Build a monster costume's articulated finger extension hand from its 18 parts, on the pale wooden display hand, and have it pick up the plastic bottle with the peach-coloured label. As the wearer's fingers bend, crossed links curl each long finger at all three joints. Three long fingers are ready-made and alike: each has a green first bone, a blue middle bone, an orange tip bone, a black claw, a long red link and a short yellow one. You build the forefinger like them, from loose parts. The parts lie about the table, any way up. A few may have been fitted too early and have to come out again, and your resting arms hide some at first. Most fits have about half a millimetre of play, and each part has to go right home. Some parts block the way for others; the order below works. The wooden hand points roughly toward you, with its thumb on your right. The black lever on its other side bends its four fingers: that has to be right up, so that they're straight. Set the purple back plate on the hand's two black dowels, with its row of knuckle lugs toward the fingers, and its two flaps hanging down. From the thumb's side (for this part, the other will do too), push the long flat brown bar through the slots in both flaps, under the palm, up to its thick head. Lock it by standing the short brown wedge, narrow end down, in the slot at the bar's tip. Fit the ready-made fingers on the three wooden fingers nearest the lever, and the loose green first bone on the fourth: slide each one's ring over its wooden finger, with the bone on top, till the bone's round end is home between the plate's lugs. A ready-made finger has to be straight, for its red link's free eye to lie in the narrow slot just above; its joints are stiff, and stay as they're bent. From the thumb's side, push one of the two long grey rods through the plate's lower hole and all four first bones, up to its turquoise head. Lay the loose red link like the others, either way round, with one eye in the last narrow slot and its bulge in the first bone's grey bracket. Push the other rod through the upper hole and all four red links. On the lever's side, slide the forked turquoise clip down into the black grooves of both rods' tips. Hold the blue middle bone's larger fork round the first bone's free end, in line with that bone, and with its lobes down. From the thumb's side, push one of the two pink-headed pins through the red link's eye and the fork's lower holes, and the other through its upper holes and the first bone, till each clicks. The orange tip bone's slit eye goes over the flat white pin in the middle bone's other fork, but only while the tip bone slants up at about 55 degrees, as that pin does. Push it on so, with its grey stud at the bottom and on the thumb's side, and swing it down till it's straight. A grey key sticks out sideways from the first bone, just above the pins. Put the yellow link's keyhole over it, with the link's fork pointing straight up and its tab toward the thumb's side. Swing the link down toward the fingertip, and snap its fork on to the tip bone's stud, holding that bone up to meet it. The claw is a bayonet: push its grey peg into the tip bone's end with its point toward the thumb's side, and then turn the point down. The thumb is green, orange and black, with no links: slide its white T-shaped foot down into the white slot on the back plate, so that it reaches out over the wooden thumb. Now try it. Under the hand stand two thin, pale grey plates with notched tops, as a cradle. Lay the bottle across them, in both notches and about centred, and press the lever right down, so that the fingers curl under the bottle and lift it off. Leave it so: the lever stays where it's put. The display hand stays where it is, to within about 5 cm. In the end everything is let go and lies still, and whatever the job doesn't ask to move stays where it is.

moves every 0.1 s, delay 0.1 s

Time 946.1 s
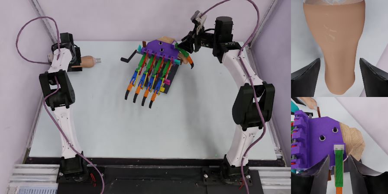C559 R531674423418528550552502585034 L400732443474588540486456589073

R500503500
L500500499500500500460
L500500499500500500460
L500500499500500500460
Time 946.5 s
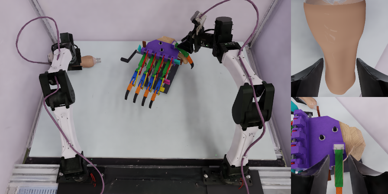C559 R531675423418528550553503585034 L400732443474588540486456589055

L500500499500500500460
L500500499500500500460
L500500499500500500460
hold
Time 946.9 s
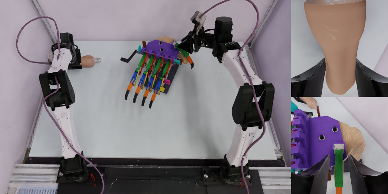C559 R531675423418528550553503585034 L400732443474588540486456589050

hold
hold
hold
hold
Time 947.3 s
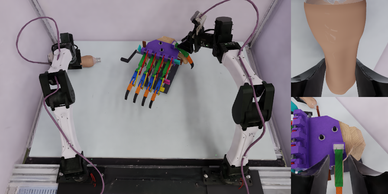C559 R531675423418528550553503585034 L400732443474588540486455588050

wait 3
R509492493 L502488498
R519483487 L503477497
R530481480496502502500 L515475491499502499490
R537477473494504504500 L525473486
R538485462485509510500 L542474481502504500490
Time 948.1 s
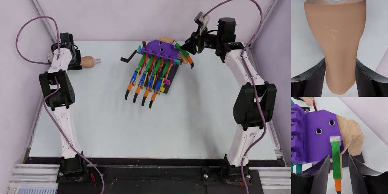C559 R537677422420531551556508583034 L401732441474589538486458590050

R536498454477513516500 L556475477504505500490
R531512449469517521500 L562476478507505500490
R529519451466519524500 L561476484509503500490
R521520455467521526500 L552479489510501500490
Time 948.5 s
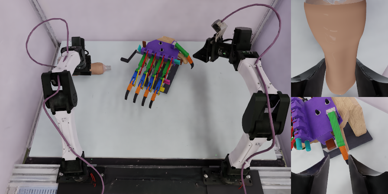C559 R550682410425536555566536566034 L418730428478591535494463593050

R514517458468523527500 L545482492510500500490
R501516462470524527500 L529492498509498500490
R493515468471525526500 L516500504508497500490
R483517474472527526500 L504502510508496500490
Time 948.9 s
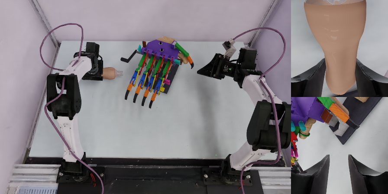C559 R554695396429541558564572528034 L433730421480590538499461592050

R477519478473529526500 L499503512507496500490
R466519481474531527500 L498498513507496500490
R460516483476532528500 L498498510505497500490
R464509487481533529500 L497498508504497500490
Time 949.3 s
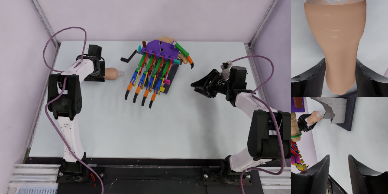C559 R547709385435547560546587482034 L434732422480589541498457590050

R470502491485533529500 L498498507503497500490
R480494496490531527500 L498498506502497500490
R486487499494528525500 L498498505502497500490
R493480506501520518500 L498498505502498500490
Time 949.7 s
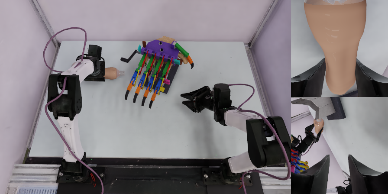C559 R537718376442549565517585450034 L434732423479588542497456590050

R498477509505513512500 L499498505
R501476511507508507500 L500499504
R500479508508504504500 L500499503
R499483505507502502500 L500499503
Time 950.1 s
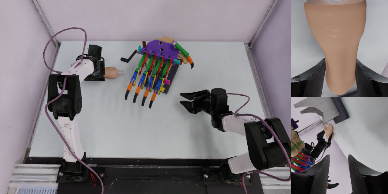C559 R536717377446546571501584446034 L434732424478588543496455589050

R498484503507501501500 L500500502
R498487502506500501500
R498492500504499500500
hold
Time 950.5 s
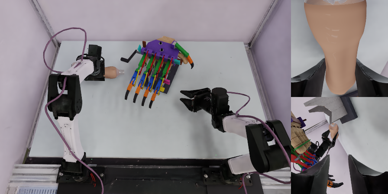C559 R536713378447541574498587451034 L434732424478587543496455589050

R500502499
R500503499
R500502499
R500502499
R500502499
R500502499
R500502499
R500502499
R500502499
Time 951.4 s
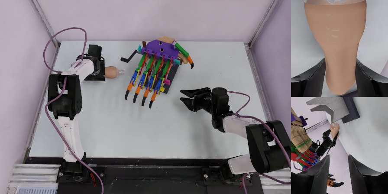C559 R536713379447540575499588452034 L434732424478587543496455589050

R500502499
R500502499
R500502499
hold
hold
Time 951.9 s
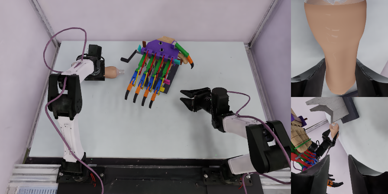C559 R536713378447540574499588452034 L434732424478587543496455589050

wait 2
L500501500
L500503500
L500503500
L500503500
L500503499
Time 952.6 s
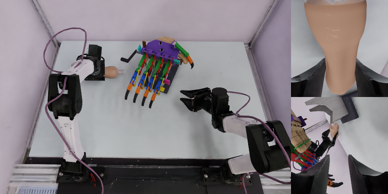C559 R536713378447541574499587452034 L434732424478587544496454589050

L500502499
L500502499
L500502498
L500502498
L500502498
L500502498
L500502498
L500502498
L500502498
L500502498
L500502498
L500502498
L500502498
hold
L500501498
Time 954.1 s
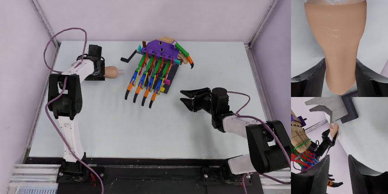C559 R536713378447541574499587451034 L434732425479587544496454589050

L500501498
hold
L500501498
L500501498
L500501498
L500501498
L500501498
L500501498499500500523
L500501498499500500523
L500501498499500500521
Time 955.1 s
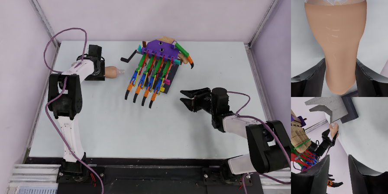C559 R536713378447541574499587451034 L434732424478587544496454589060

hold
L500497502
L500497502
L500497503
L500497503
L500497503
L500497503
L500497503
L500497503
L500497503
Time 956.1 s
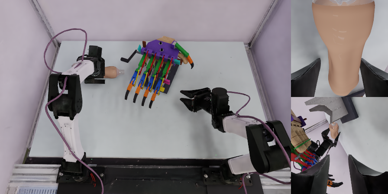C559 R536713378447541574499587451034 L434733424478588543496456589071

L500498503
hold
hold
hold
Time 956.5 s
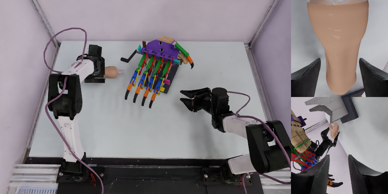C559 R536713378447541574499587451034 L434732424478587544496455589071

hold
L501492494500500499510
L501483489499500498510
L490481488499503492507
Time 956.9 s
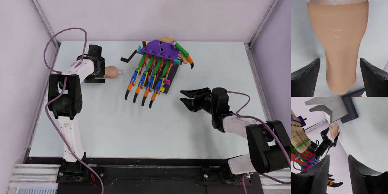C559 R536713378447541574499587451034 L434732424479588543496455589077

L478478488499506486500
L463476491499509479500
L456477491499511475500
L463479492499514474500
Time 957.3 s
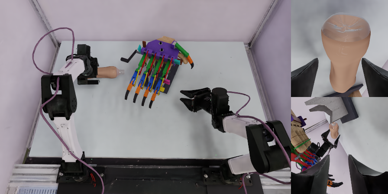C559 R536713378447541574499587451034 L424731422491591539491460591081

L475482495500516475500
L489491494499517477500
L497501490497516479500
L506504488496513485500
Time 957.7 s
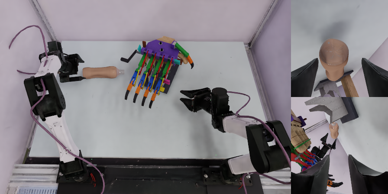C559 R536713378447541574499587451034 L409725423513590541489460591081

L510500490498509490500
L512496493499506494500
L512494497500505496500
L509495498501503497500
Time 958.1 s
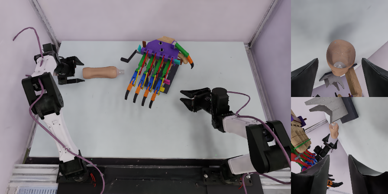C559 R536713378447541574499587451034 L409727420523590536492465593081

L508495499501503497500
L507497499501502498500
L505498499
L503499499
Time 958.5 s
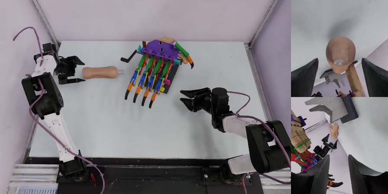C559 R536713378447541574499587451034 L410726420526589537493464593081

hold
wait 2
L504506501500501500500
L507510504
L508512505500502500500
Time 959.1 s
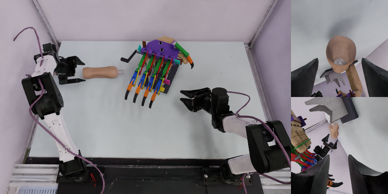C559 R536713378447541574499587451034 L411726420527589536493464593081

L508514508
L506516508
L504518508500501500500
L502517507
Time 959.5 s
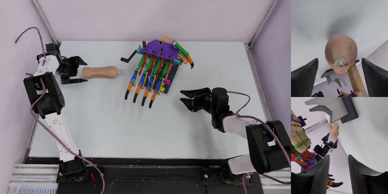C559 R536713378447541574499587451034 L413727421528589536495464593081

L502515508
L502515508
L502515508
L502514507
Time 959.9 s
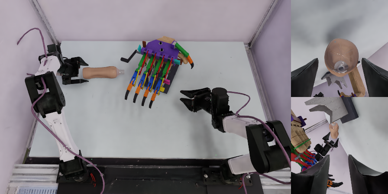C559 R536713378447541574499587451034 L414730422528589536496464593081

L501512506
L500510505
L500509505
L500509505
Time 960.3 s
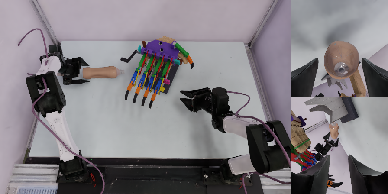C559 R536713378447541574499587451034 L414731422528589536496464593081

L500508504
L500505503
L499500502
L499497502
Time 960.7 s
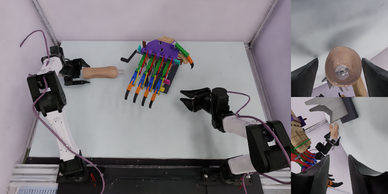C559 R536713378447541574499587451034 L414734423528589535496464593081

L499497502
L499497501
L499497501
L499497501
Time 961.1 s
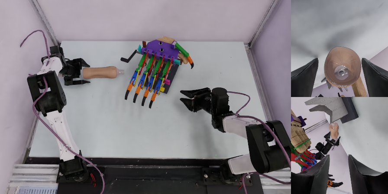C559 R536713378447541574499587451034 L414734423528589535496464593081

L499497501
L499497501
L499497501
L499497501
L499498500
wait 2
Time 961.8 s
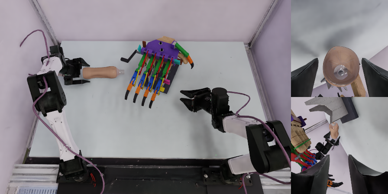C559 R536713378447541574499587451034 L414733424528589536496464593081

L499499499499500501460
L500500499499500501460
L500499499499500501460
L500500498499500500460
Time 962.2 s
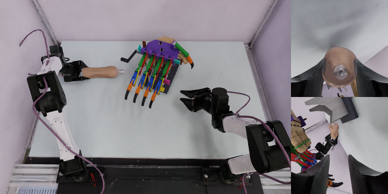C559 R536713378447541574499587451034 L414733424527589536496464593050

L501500498499500500460
L501501498499500500460
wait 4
L502488500501501500490
L504476500503502499490
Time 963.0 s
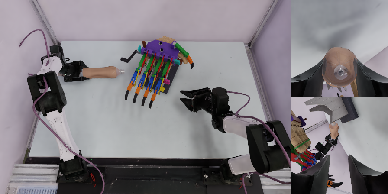C559 R536713378447541574499587451034 L414733423527589535495464593050

L510465503508504498490
L516456507514506497490
L528454511525510494490
L540457513533513492490
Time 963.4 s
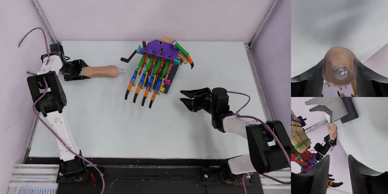C559 R536713378447541574499587451034 L416729423529588537497462593050

L547467515539516490490
L548472522543517489490
L546472526545517489490
L543467527547517489490
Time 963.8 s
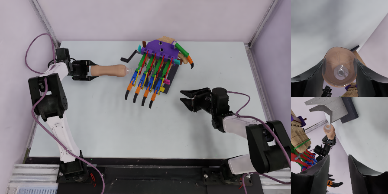C559 R536713378447541574499587451034 L430726423541574553503441581050

L542461526547516489490
L541461524546516489490
L537467519541515490490
L533478513535514491490
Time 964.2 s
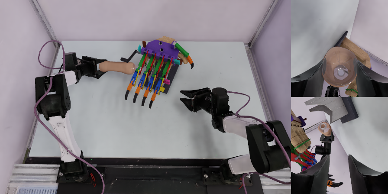C559 R536713378447541574499587451034 L442720430555547569505416553050

L521487505524510493490
L511489500517507495490
L504489498511504497490
L502492497508503498490
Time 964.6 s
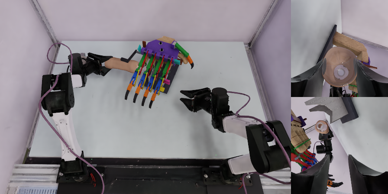C559 R536713378447541574499587451034 L448717433562530572504407536050

L501497496506503499490
L501499496505503499490
L501499496504503499490
L500500498503502499490
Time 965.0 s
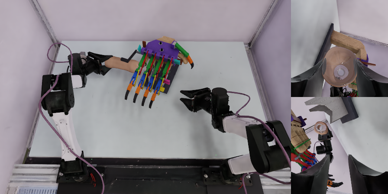C559 R536713378447541574499587451034 L449716432564527572503405532050

hold
L500502500
L499502500
hold
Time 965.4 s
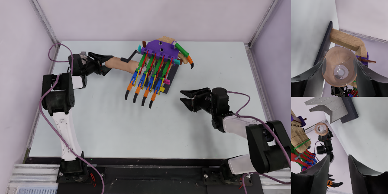C559 R536713378447541574499587451034 L449716432565524572503404529050

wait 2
L512500498
L524500496500500500490
L537498493500501500490
L547493493
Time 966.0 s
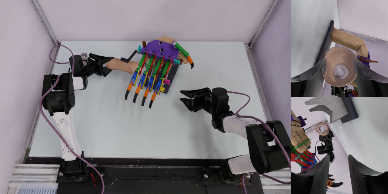C559 R536713378447541574499587451034 L452717430566525571503405531050

L549489494502501500490
L546485496503500500490
L540481498505498500490
L540484497505498501490
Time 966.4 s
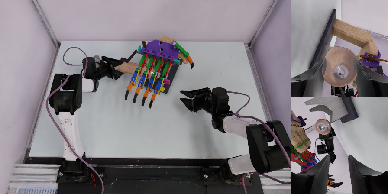C559 R536713378447541574499587451034 L467719427569526568503406533050

L539486495504498501490
L537486496504498501490
L532486497504497501490
L527486499504497501490
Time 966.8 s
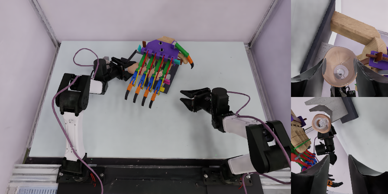C559 R536713378447541574499587451034 L480719424570526567503406533050

L522487500504497501490
L517487501504497501490
L514488502504496501490
L511488503503496500490
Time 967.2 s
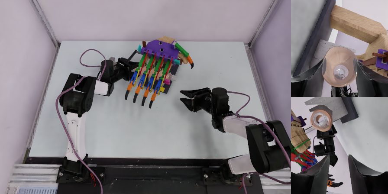C559 R536713378447541574499587451034 L487719423570526567504405532050

L511489503503497500490
L509489503503497500490
L506492503504497500490
L504495504504497500490
